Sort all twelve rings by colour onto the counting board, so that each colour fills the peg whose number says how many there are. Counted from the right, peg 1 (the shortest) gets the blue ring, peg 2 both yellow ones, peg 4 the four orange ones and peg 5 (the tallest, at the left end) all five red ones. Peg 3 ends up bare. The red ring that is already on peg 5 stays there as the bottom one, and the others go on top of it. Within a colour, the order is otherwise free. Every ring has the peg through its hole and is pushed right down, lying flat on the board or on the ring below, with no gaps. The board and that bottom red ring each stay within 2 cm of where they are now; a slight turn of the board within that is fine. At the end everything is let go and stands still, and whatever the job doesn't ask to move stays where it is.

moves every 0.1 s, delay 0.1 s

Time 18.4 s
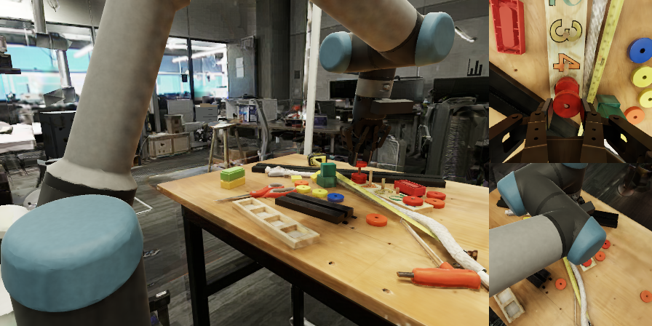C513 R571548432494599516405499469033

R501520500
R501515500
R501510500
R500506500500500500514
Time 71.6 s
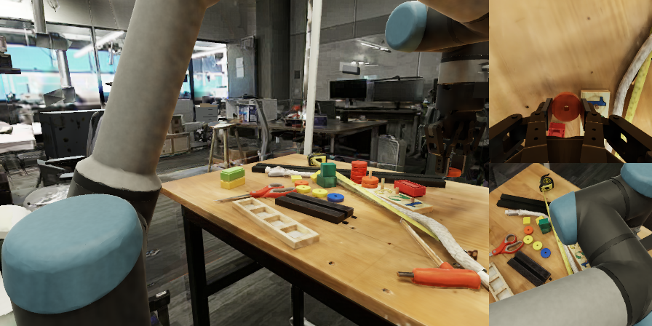C513 R595543396499600500405499468033

R431497586
R442497572
R452497560
R467497540
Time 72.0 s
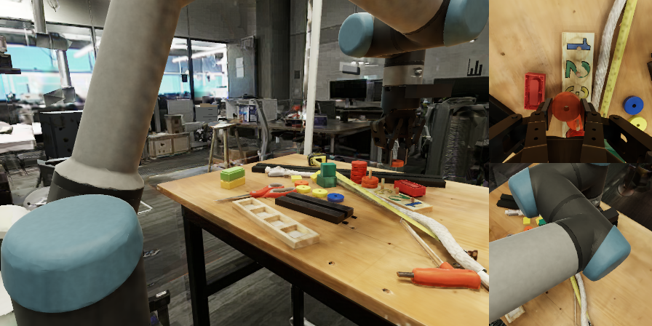C513 R579543415499600499405499468033

R479498525
R489503514
R495509507
R498508503
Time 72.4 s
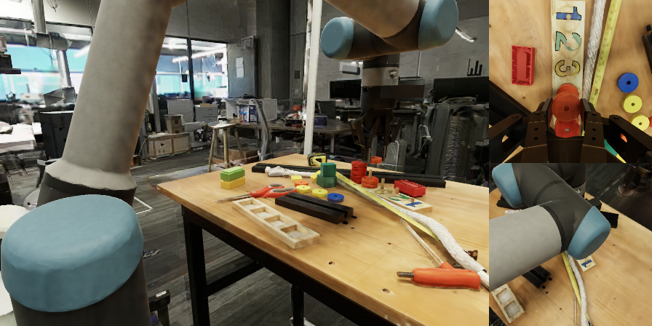C513 R574543421500600499405500468033

R499507501
R500505500
R500503500
hold
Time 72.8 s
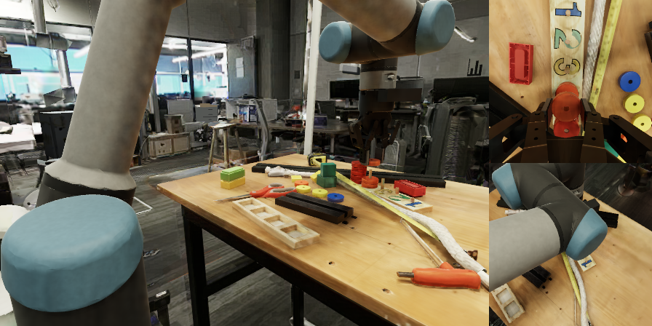C513 R574545422500600500405500468033

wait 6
R499504501
R497508501
R498510500
R498511499
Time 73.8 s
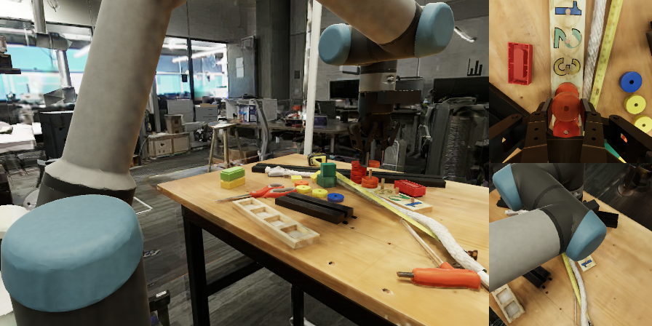C513 R574546422500600500405500468033

R499510499
R500509499
R500507500
R501506500
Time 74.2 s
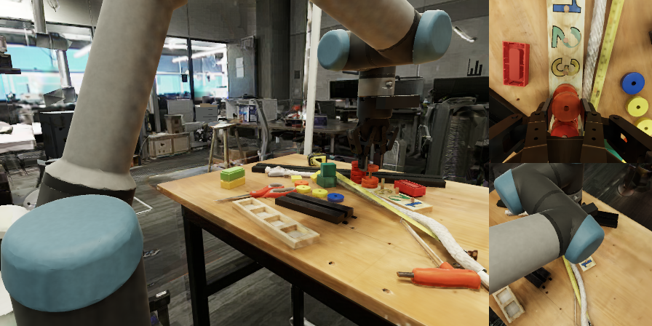C513 R574548422500600500405500468033

R501506500
R501507500
R501505500
R501503500
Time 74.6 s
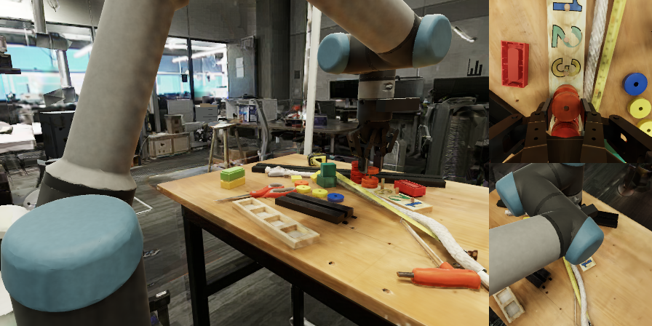C513 R574550422500600500405500468033

hold
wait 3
R500504500
R501507500
R500509500
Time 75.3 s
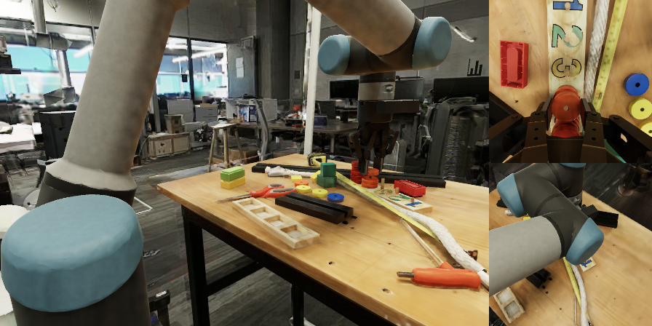C513 R574551422500600500405500468033

R500510500
R500507500
R500505499
R500502499500500500514
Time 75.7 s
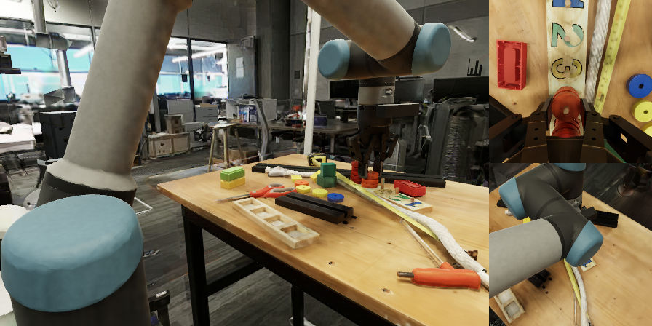C513 R574553422500600500405500468033

R500501499500500500512
R500500500500500500512
R500499500500500500512
R500490500500500500509
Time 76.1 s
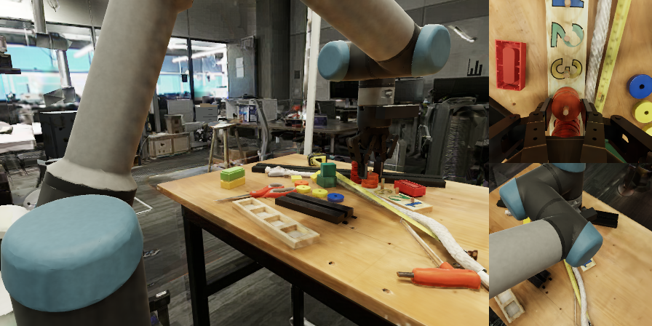C513 R574553422500600500405500468046

R500482500
R500470500
R501459500
R496463500502500500500
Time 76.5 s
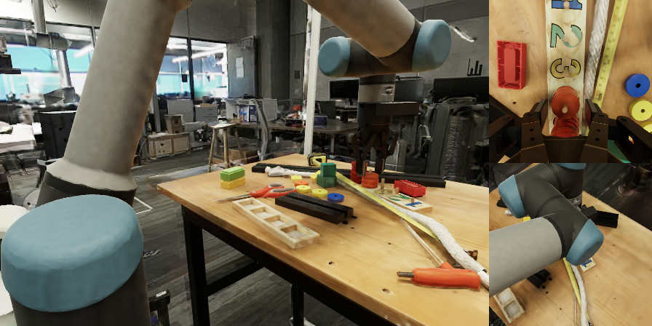C513 R574550422500600499405499468045

R491471499
R471480497506500501500
R452487495510500502500
R430492493514500504500
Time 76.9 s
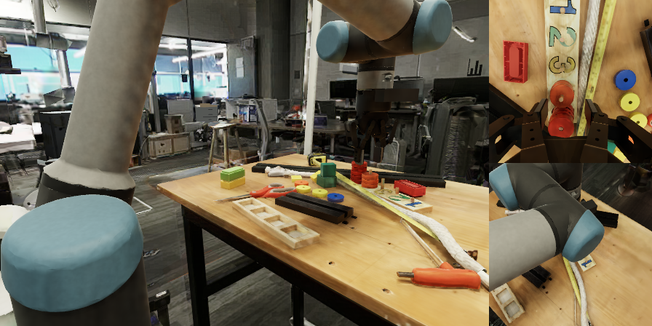C513 R570544421499600502405499468045

R415494492516500505500
R419503492515500505500
R428511493514500504500
R449528495510500503500
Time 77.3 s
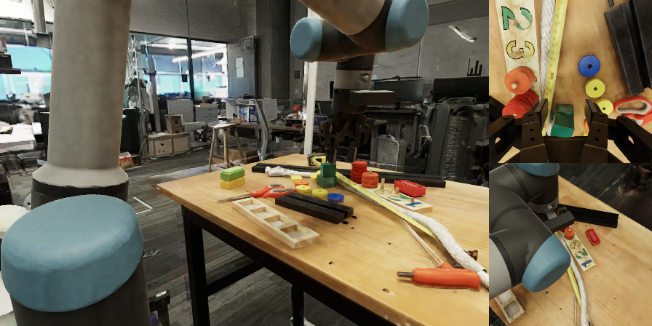C513 R551544419495599514405499468045

R468542497507500501500
R482544498504500500500
R491540499
R496528500
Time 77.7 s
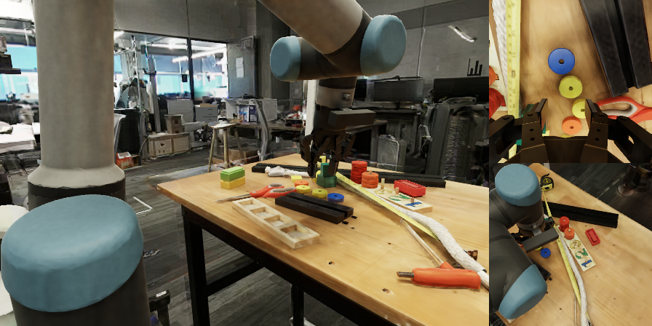C513 R543553419494598519405500468045

R498518500
R499509500
R499504500
hold
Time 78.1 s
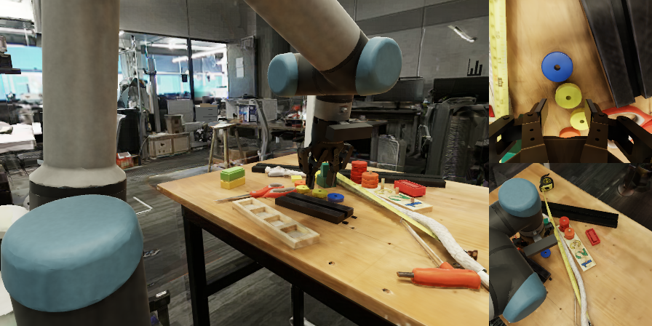C513 R543557419494598520405501468045

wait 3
R500505500
R500509499
R500511499
R500512499
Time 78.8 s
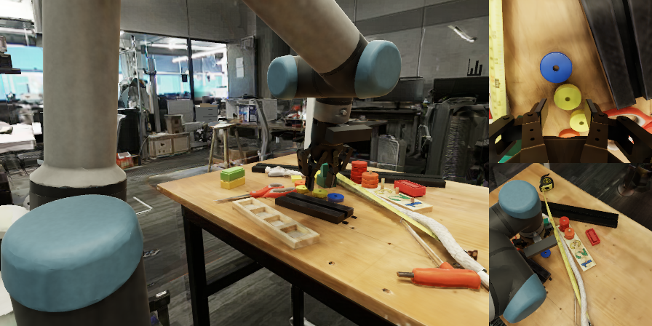C513 R542559419494598520405501468045

R500509499
R500506499
R500503499
R500502500
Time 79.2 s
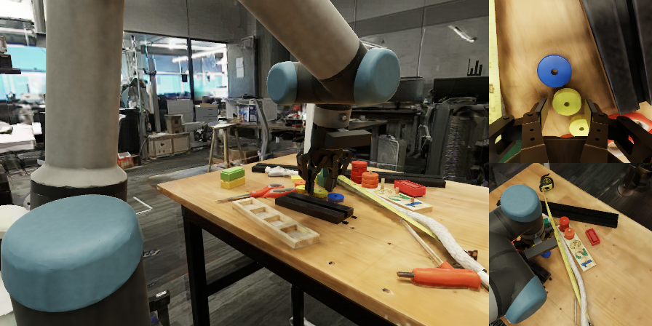C513 R542561418494598520405501468045

hold
hold
hold
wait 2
R500499500500500500476
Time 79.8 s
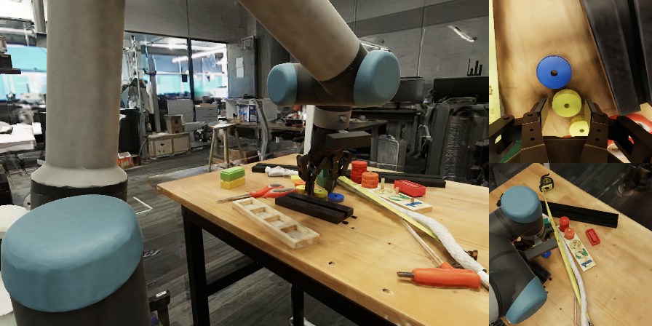C513 R542561418494598520405500468045

R500499500500500500476
R500498500500500500476
hold
R500491500500500500485
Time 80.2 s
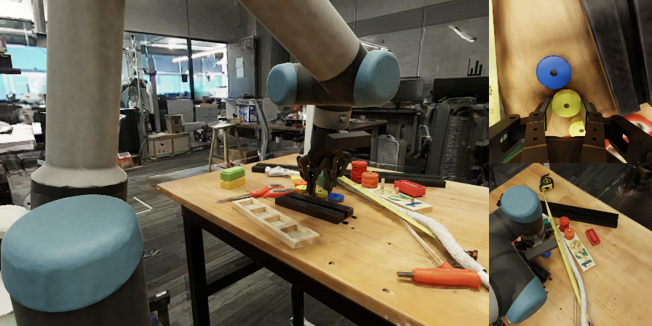C513 R542561418494598520405500468033

R500482499500500500488
R501467499500500500488
R501453500500500500488
R510454496
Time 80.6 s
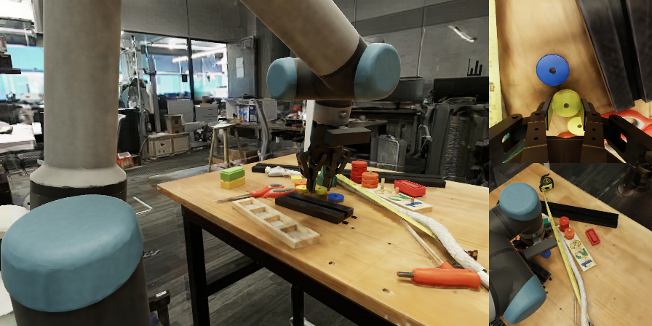C513 R542557418493598520405500468033

R518460493
R538471486
R555481479
R572488473
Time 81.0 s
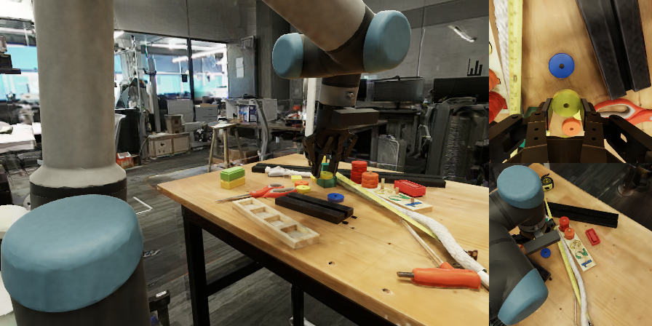C513 R547549416493598519405499468033

R584493468
R585496467
R584498468
R569501473
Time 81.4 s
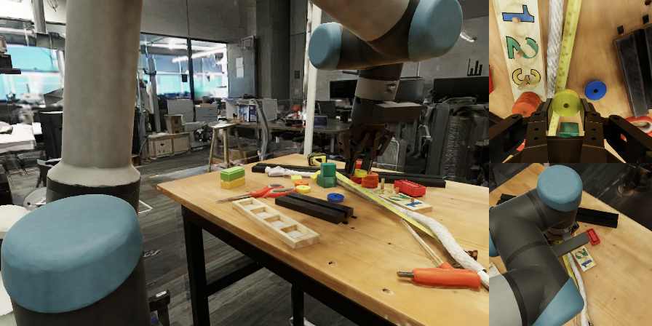C513 R566547409493598519405500468033

R554504479
R536504486
R522503492
R512501496
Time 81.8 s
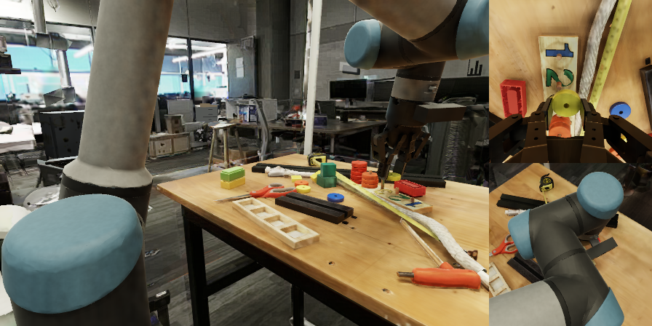C513 R578548404493598519405500468033

R507500498
R503499499
hold
hold
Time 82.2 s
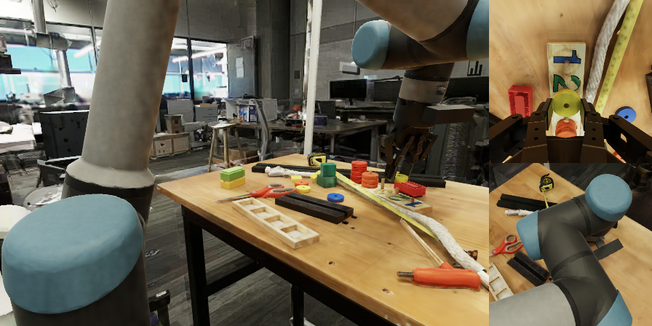C513 R580548403493598520405500468033

hold
R498500501
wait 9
R500504499
R499509499
R499512499
R500514499
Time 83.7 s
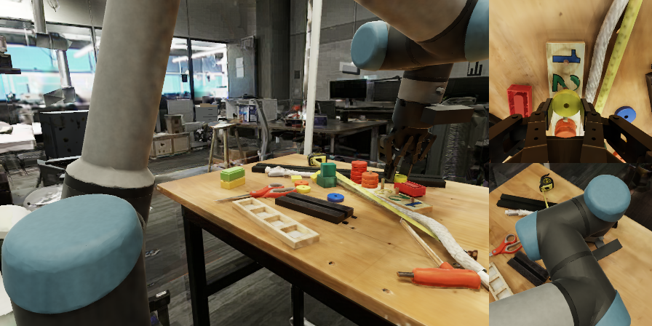C513 R580549403494598520405500468033

R500513499
R500512499
R501511500
R501510500
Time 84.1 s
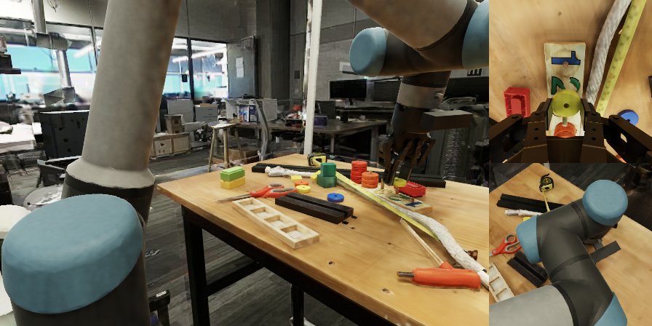C513 R580551403494598520405500468033

R501510500
R501509500
R501508500
R501506500
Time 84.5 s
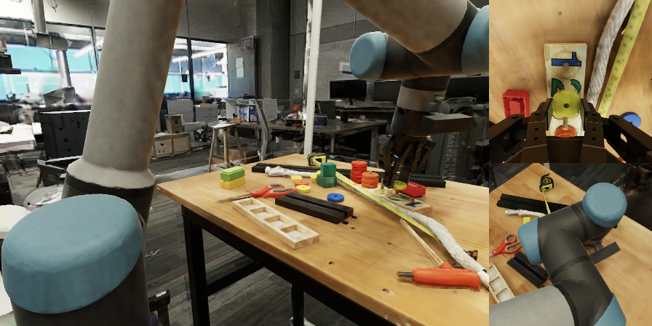C513 R580553403494598520405501468033

R500506499
R500506499
R500505499
R500504499
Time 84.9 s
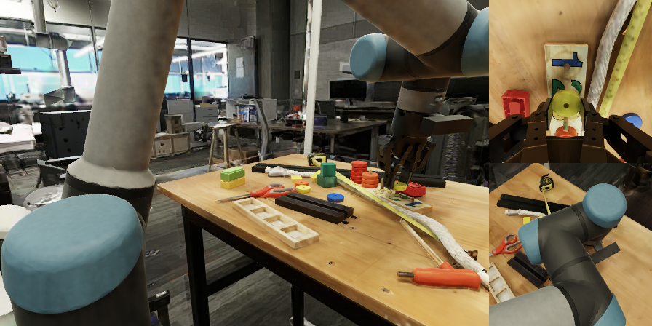C513 R580553403494598520405500468033

R500503500
hold
hold
hold
